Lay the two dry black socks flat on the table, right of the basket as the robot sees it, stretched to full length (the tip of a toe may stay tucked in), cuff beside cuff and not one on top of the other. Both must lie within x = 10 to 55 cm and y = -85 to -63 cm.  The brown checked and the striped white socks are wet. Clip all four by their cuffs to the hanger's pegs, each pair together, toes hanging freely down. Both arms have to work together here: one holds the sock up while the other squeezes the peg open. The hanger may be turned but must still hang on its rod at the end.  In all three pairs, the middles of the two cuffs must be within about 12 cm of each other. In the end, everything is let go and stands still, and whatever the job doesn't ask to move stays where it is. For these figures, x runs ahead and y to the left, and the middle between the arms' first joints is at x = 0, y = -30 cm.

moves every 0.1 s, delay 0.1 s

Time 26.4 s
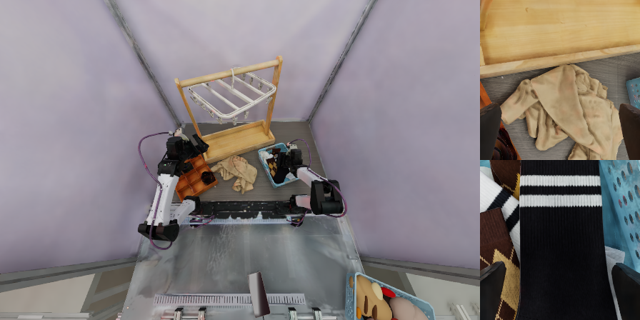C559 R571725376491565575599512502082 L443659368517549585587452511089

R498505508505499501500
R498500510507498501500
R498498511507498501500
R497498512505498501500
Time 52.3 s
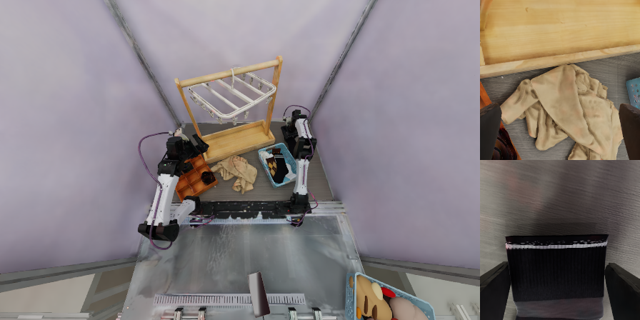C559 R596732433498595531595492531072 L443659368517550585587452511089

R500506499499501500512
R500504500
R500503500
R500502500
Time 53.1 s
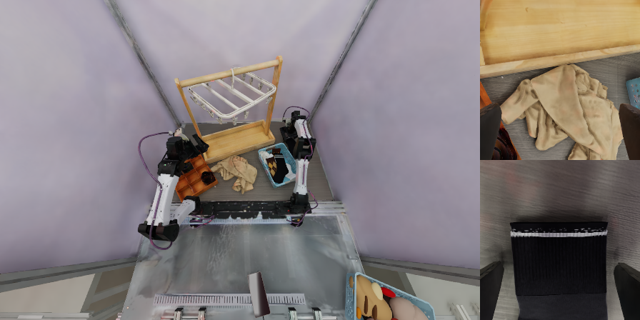C559 R596735432498596529595493530085 L443659368517550585587452511089

R503489491
R505485489
R505485491
R505485496
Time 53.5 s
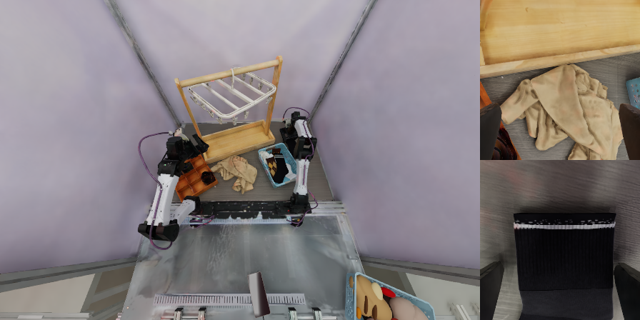C559 R595735429498596528595493530085 L443659368517550585587452511089

R506485500
R506485500
R506485500
R504485501503500499500
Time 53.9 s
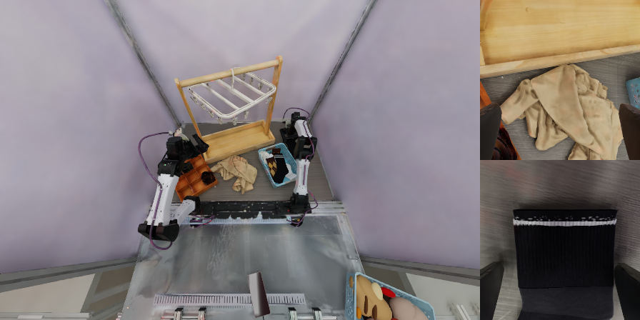C559 R595735429498596527595494530085 L443659368517550585587452511089

R504486503503500499500
R504490503
R503496502
R502500501
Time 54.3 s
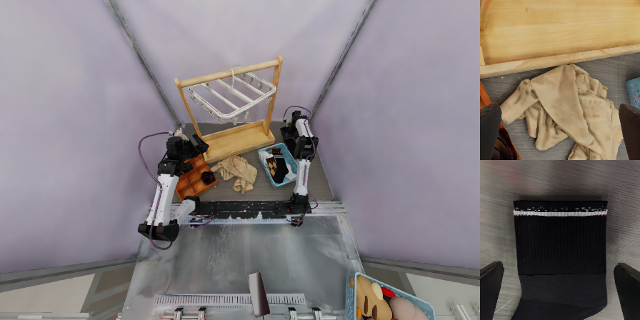C559 R596731429498595530595493530085 L443659368517550585587452511089

hold
hold
hold
R499501501499501502500
R500502500497501503500
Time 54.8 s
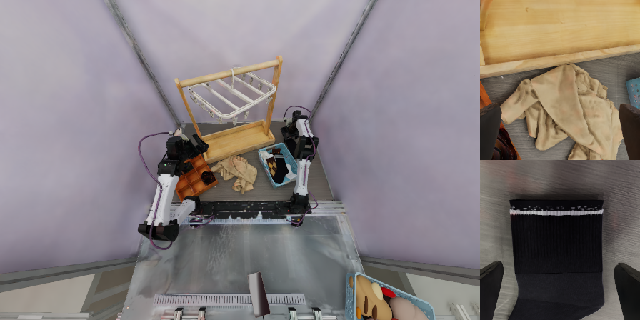C559 R596730430498595531595492530085 L443659368517550585587452511089

R500506498495502504500
R500516493491502505500
R497528487489502506500
R496533485488501505500
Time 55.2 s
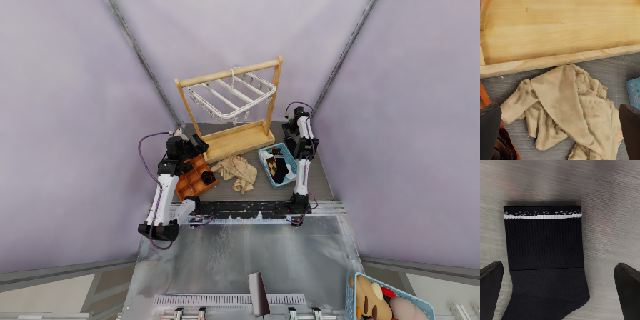C559 R598725433499594534595491529085 L443659368517550585587452511089

R494529484490501505500
R494523489492501504500
R495520491494501504500
R495520491494501503500
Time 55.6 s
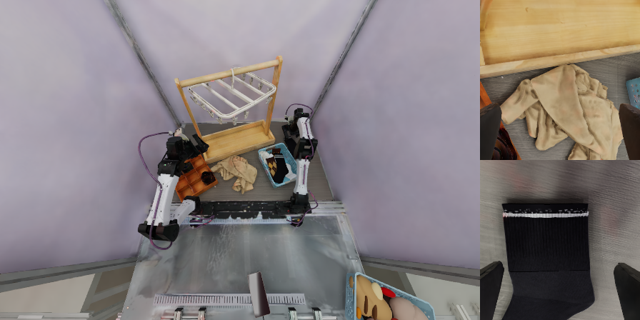C559 R598728431497595530596494529085 L443659368517550585587452511089

R495520492494501503500
R496520492494501503500
R496519492494501503500
R497516493495501502500
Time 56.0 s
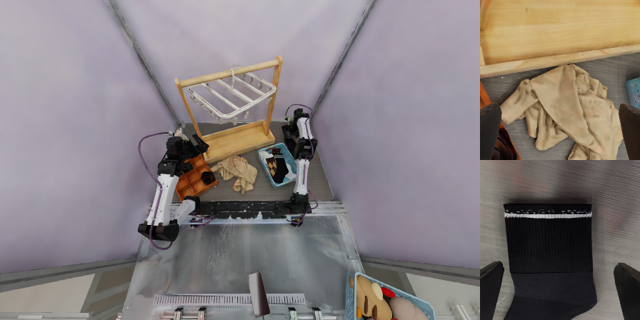C559 R597730431496596528596495529085 L443659368517550585587452511089

R498508495497501501500
R499501498
R500498499
R500497500
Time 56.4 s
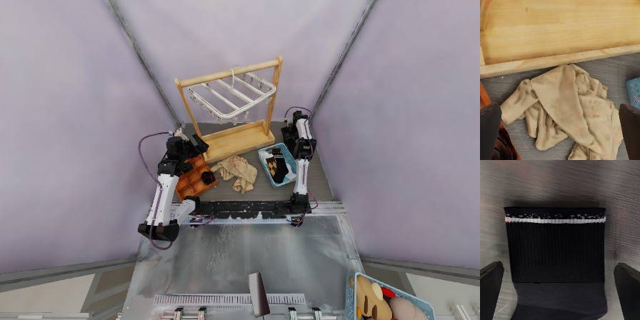C559 R596734429495597525596498528085 L443659368517550585587452511089

R500497500
R500497500
R500497500
R500497500
R500496501
R500494503
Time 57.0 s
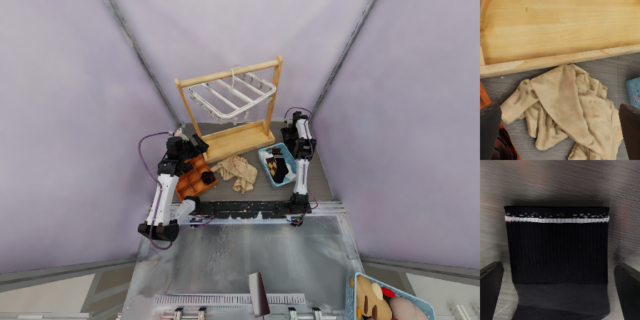C559 R596735428495597523596499528085 L443659368517550585587452511089

R500494503
R501494503
R501494503
R501494503
R500494503
R501494503
R501494503
R502492503
R502490503
R501491502
R501496499
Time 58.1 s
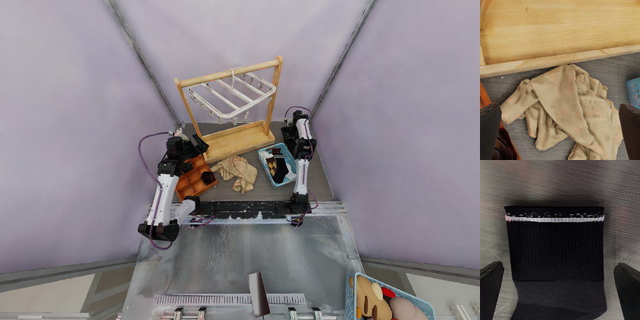C559 R597732430495596526596497528085 L443659368517550585587452511089

R500502496
R500502497
R500502498
R500502498
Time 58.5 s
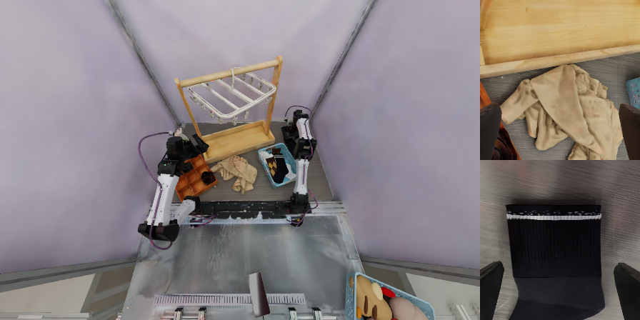C559 R597731430495596526596497528085 L443659368517550585587452511089

R501504498
R501506497
R500506497
R500506498
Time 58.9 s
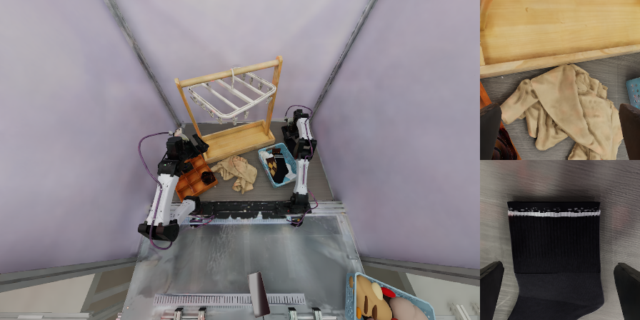C559 R597731430495596526596497528085 L443659368517550585587452511089

R500506499
R500506498
R501506499
R501506499
R500505499
R500505499
R500505499
R500505499
R500505499
R500503499
R500501500
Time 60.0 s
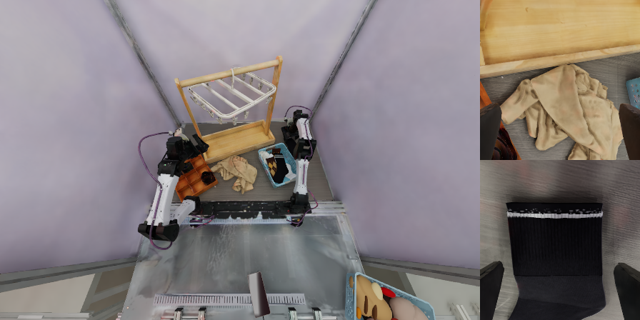C559 R597732430495597525596498528085 L443659368517550585587452511089

hold
R500503500
R500506500
R500506500
R500501503
R501495506504500500500
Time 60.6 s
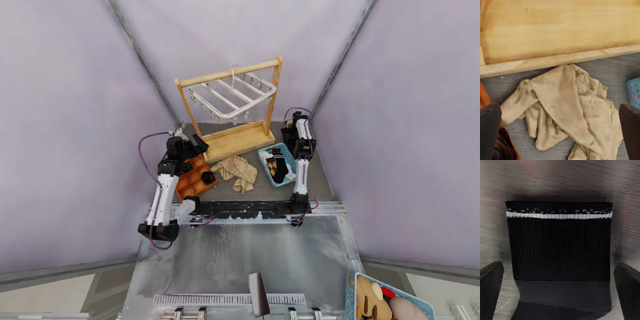C559 R596735428495598522596499528085 L443659368517550585587452511089

R501494507504500500500
R501494506504500500500
R501492506504500500500
R501492506504500500500
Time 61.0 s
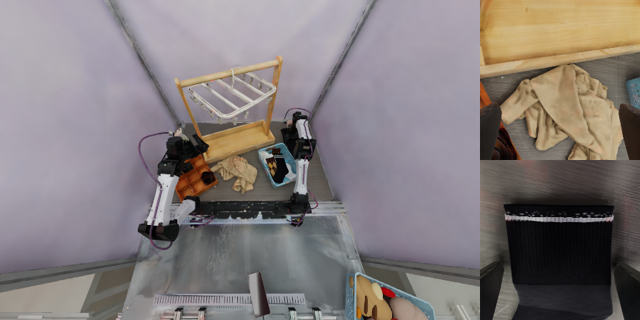C559 R596735428495597522596499528085 L443659368517550585587452511089

R501492506504500500500
R501492506503500500500
R500492504
R500492503
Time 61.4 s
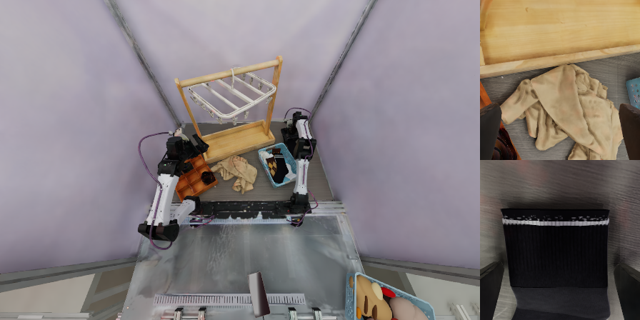C559 R597735429495597524596498528085 L443659368517550585587452511089

R499494502
R499495501
R499497499
R498499497
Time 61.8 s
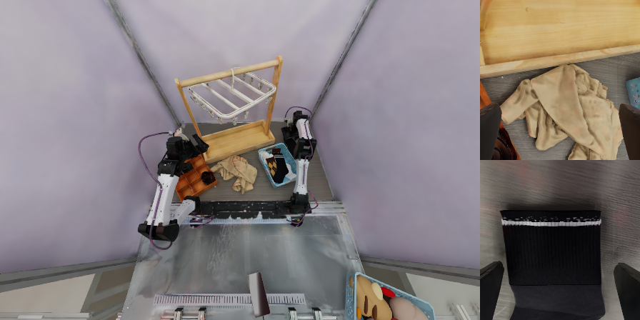C559 R597734430495596526596497528085 L443659368517550585587452511089

R498500496
R498501497
R499501498
hold
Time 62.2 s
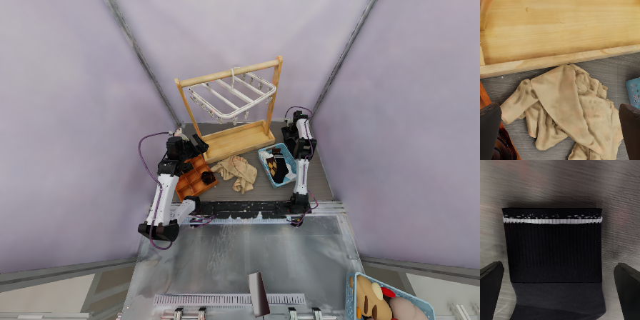C559 R597733429495597525596498528085 L443659368517550585587452511089

hold
hold
hold
R500501500500500500494
R500501500500500500494
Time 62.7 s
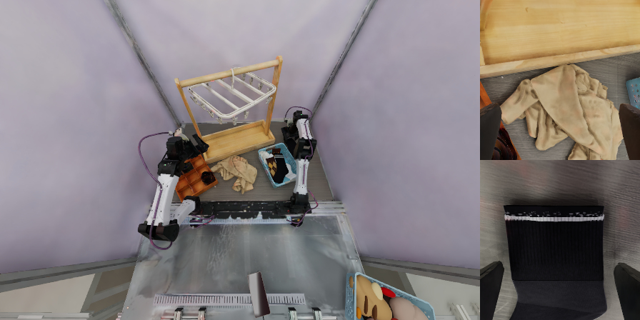C559 R597733429495597525596498528084 L443659368517550585587452511089

R500501500500500500489
R500501500500500500489
R500501500500500500489
R500501500500500500489
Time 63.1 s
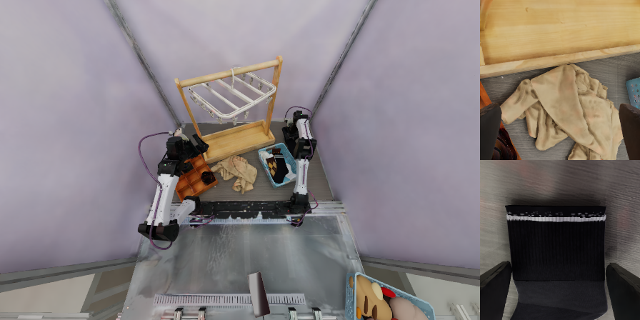C559 R597733429495597525596498528073 L443659368517550585587452511089

R500501500500500500494
R500501500500500500494
R500501500500500500494
R500501500500500500504
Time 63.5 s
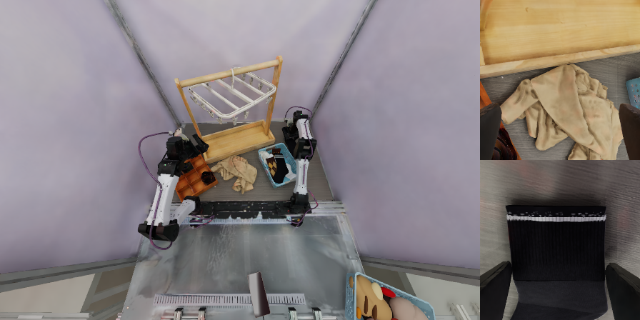C559 R597733429495597525596498528072 L443659368517550585587452511089

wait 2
R500495499502500501500
R500489498505500502500
R501484497506500503500
R502477499508500503500
R503473506511500503500
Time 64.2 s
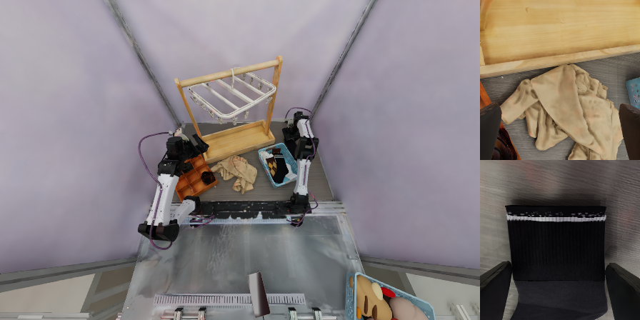C559 R596733426492597525596500528072 L443659368517550585587452511089

R504470507512500503500
R503468507513499503500
R503467507513499503500
R502474507511499502500
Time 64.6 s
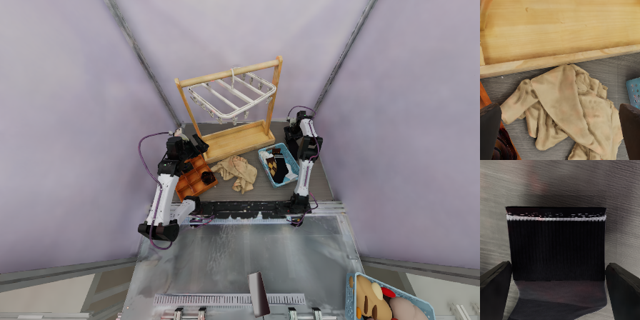C559 R597728426489594531596502527072 L443659368517550585587452511089

R501481508509499501500
R500487508506499500500
R500492507504499500500
R500492506504499500500
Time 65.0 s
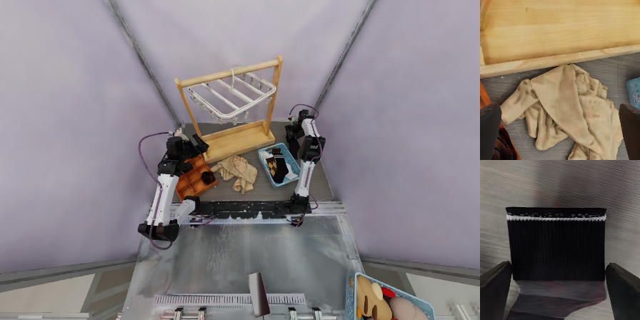C559 R597724426488593536596502527072 L443659368517550585587452511089

R500492506504499500500
R500492505503500500500
R501493504
R501493502
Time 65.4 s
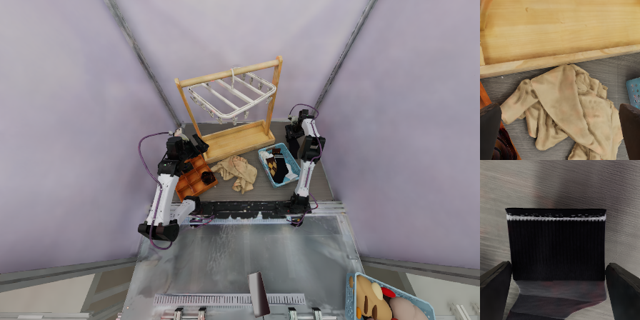C559 R597724427488592537596502528072 L443659368517550585587452511089

R501493502
R501493502
R501494502
R501496502
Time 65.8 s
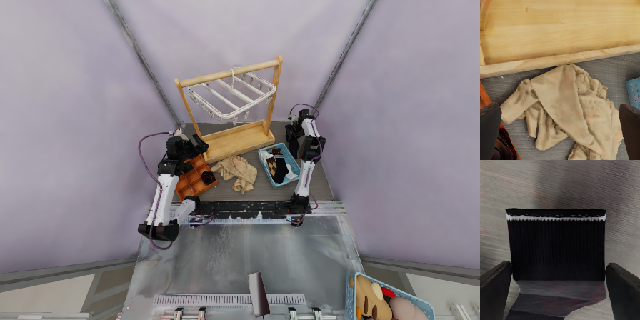C559 R597723427488592538596501528072 L443659368517550585587452511089

R501498501
hold
hold
hold
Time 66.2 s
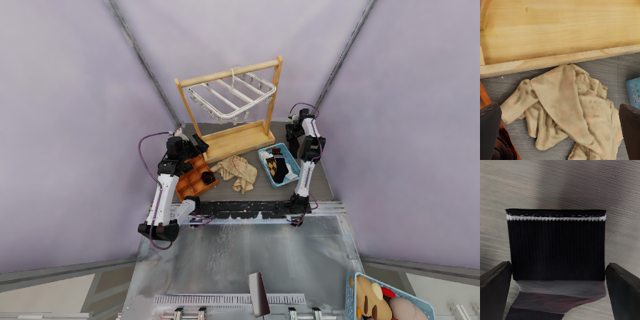C559 R597722428488591539596501528072 L443659368517550585587452511089

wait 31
R499502501508500502500
R499504502515500504500
R500504502522500506500
R501496513529500507500
R502491524534500507500
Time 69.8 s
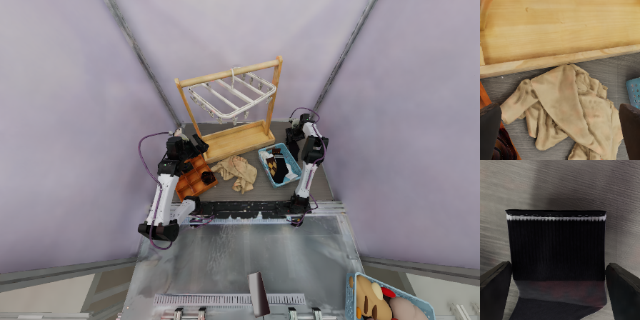C559 R597727422484588546596504527072 L443659368517550585587452511089

R500491527535499507500
R498492526534499507500
R497492523534499508500
R497490522533499507500
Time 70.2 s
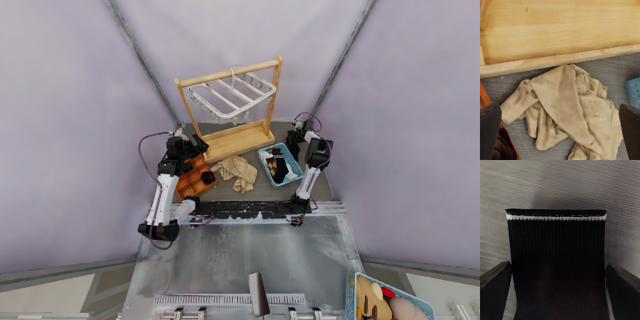C559 R597729424479572566596503527072 L443659368517550585587452511089

R498488520533499507500
R498487519532499507500
R498486517532499506500
R498486515531499506500
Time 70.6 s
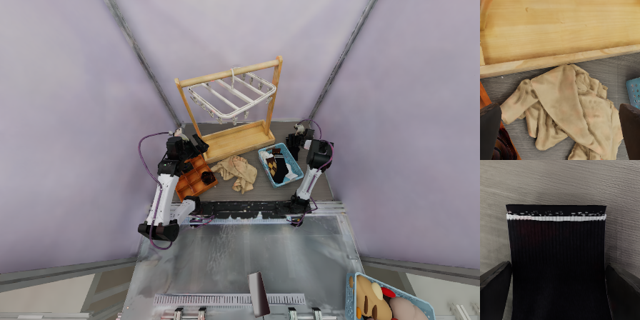C559 R597731427476554581596504526072 L443659368517550585587452511089

R498489513529498506500
R498495510528498506500
R497502506526498506500
R496504502519498505500
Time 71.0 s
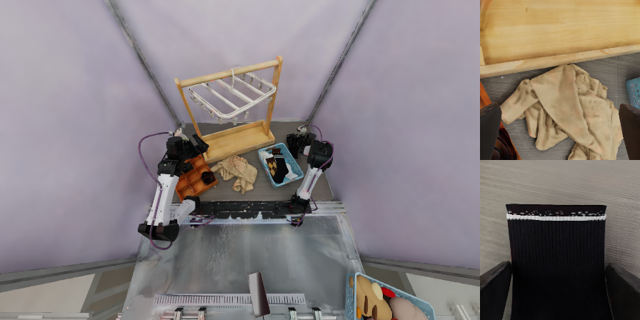C559 R598730430474532591596503527072 L443659368517550585587452511089

R495499501513499503500
R496493502510499501500
R496496500506499501500
R496502497504499501500
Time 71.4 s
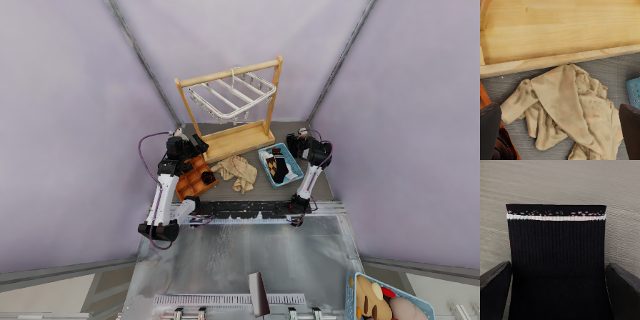C559 R598729432473523594596502527072 L443659368517550585587452511089

R495505496
R496506496
R498506497
R499504499
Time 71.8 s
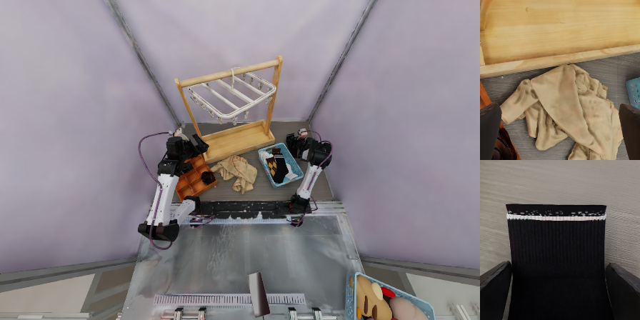C559 R597729431472520594596502528072 L443659368517550585587452511089

hold
hold
hold
hold
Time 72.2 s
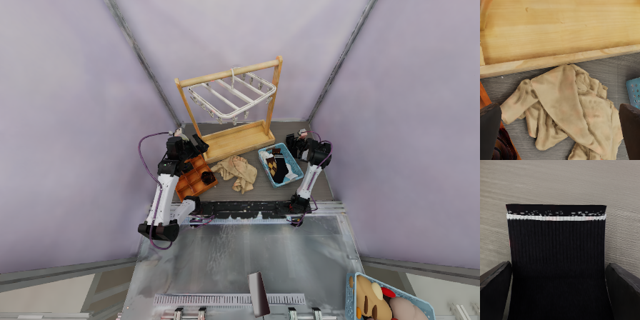C559 R597729431472520594596502528072 L443659368517550585587452511089

hold
R500499499492500498500
R500497499485500496500
R501494499479500494500
R502485501477501492500
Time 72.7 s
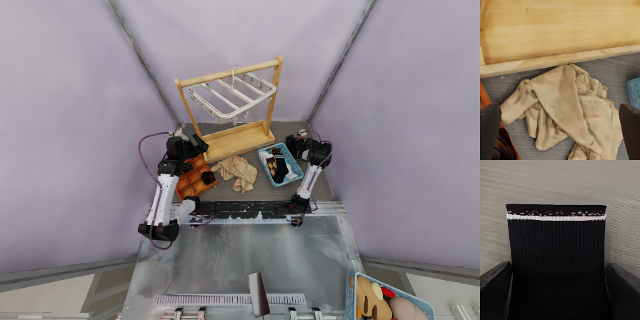C559 R597731430472526592596504528072 L443659368517550585587452511089

R500485500476500490500
R497488497474500490500
R497492494473499490500
R498493490472500490500
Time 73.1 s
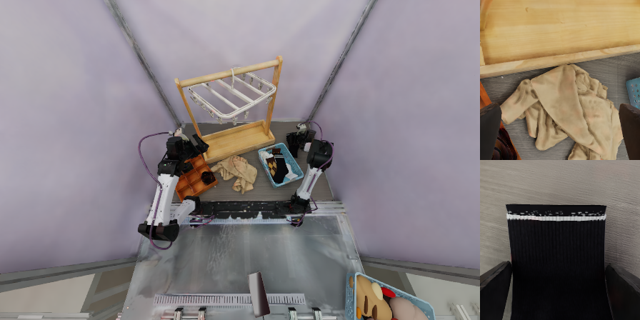C559 R598728432475548584596503527072 L443659368517550585587452511089

R499491488472500490500
R499490486471500490500
R498492485471499491500
R497499483469499491500
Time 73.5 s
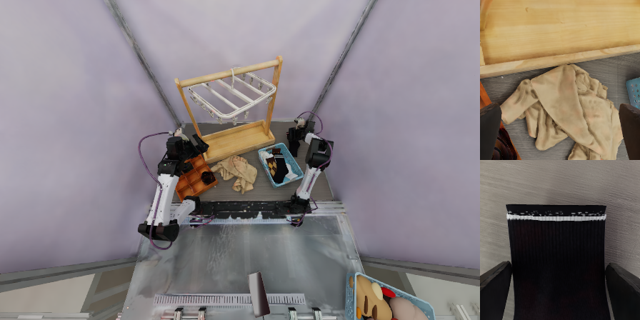C559 R599721434480565573597501526072 L443659368517550585587452511089

R497507478467499491500
R496509474465499491500
R496505473465499491500
R496500472466499491500
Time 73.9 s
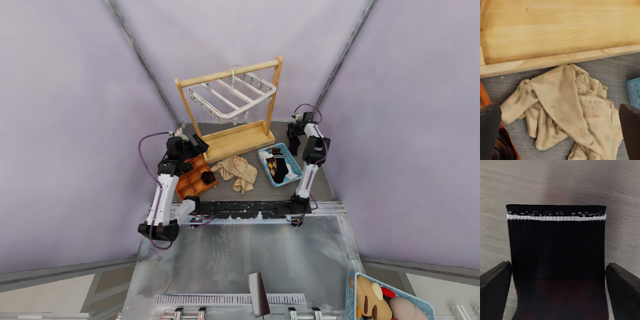C559 R599721434485582555597500525072 L443659368517550585587452511089

R497500471473499493500
R496503468479498496500
R497504467484498497500
R498500477489498498500
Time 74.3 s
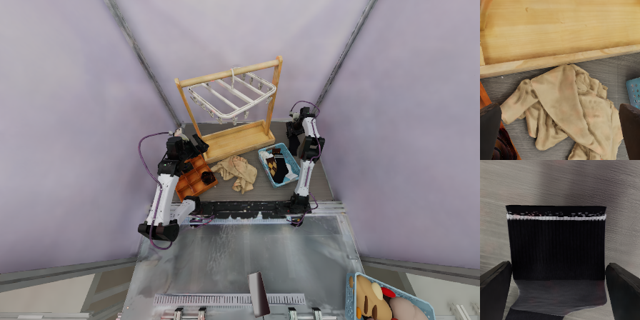C559 R598722431488591540597501525072 L443659368517550585587452511089

R498497485493498498500
R498496489495498498500
R498496491496498498500
R498497493497498499500
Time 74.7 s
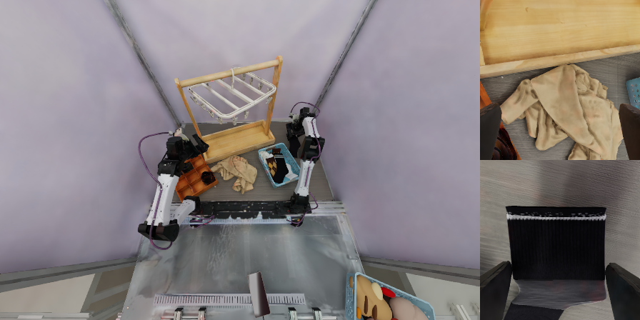C559 R599721428489593536597501526072 L443659368517550585587452511089

R498497496
R499499499
hold
hold
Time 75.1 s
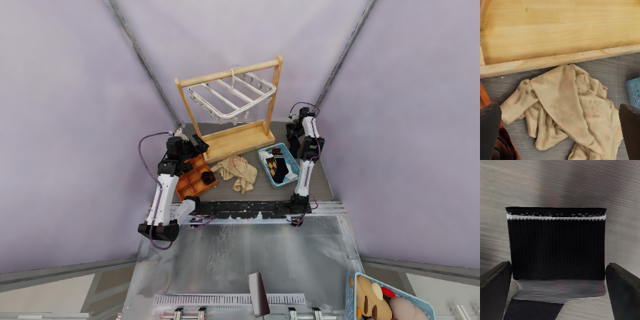C559 R598721426489594534596501527072 L443659368517550585587452511089

hold
hold
hold
hold
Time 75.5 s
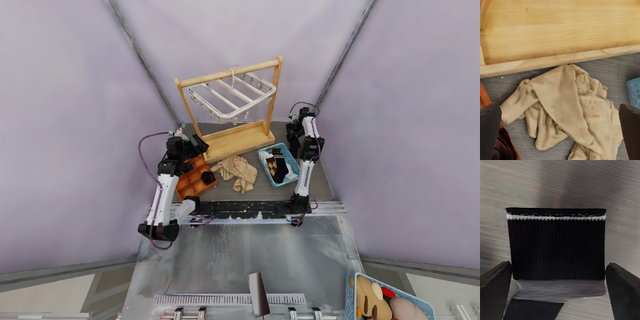C559 R598721426489594534596501527072 L443659368517550585587452511089

hold
hold
hold
hold
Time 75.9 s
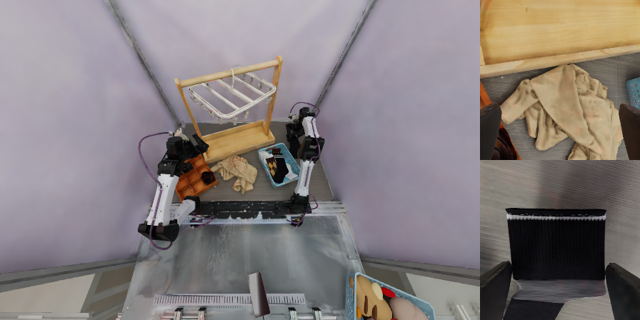C559 R598721426489594534596501527072 L443659368517550585587452511089

hold
hold
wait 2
R500499501506500501500
R500499501511500503500
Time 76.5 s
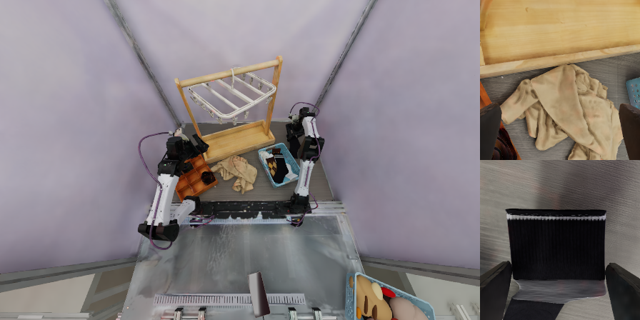C559 R598721427489593534596501527072 L443659368517550585587452511089

R500497498516500505500
R501483503522501505500
R504470513528501505500
R506467517529501505500
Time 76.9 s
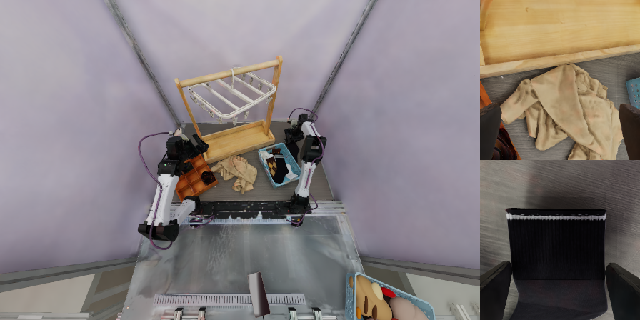C559 R596727422485590541596503528072 L443659368517550585587452511089

R506472516528501505500
R504478512526501506500
R503480509525501506500
R502478509526501507500
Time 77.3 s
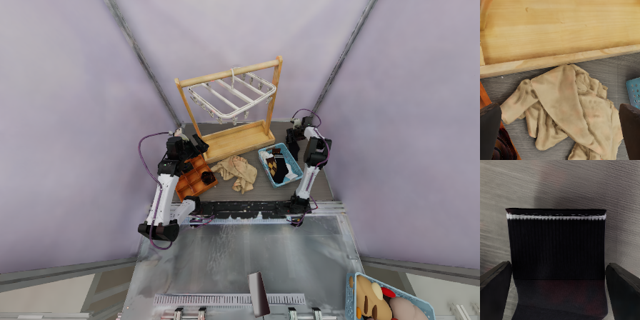C559 R597726424482581556596502528072 L443659368517550585587452511089

R503475510527501507500
R503473511527501506500
R503472511527500506500
R502472510527500506500
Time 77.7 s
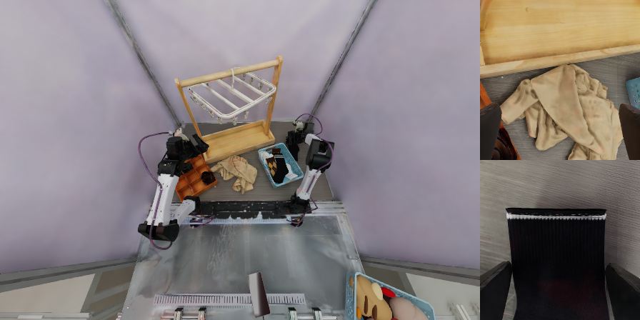C559 R597726424478569569596503527072 L443659368517550585587452511089

R502472508527500506500
R503472507527500506500
R503470506527500506500
R503469506528500506500
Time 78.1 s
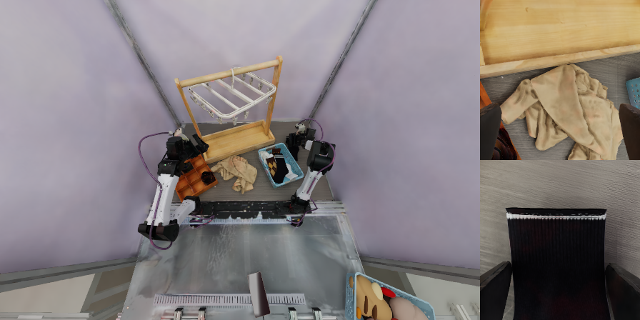C559 R597727424475553581596504527072 L443659368517550585587452511089

R503468505528500506500
R502468505528500505500
R502470505522500504500
R502475504516500502500
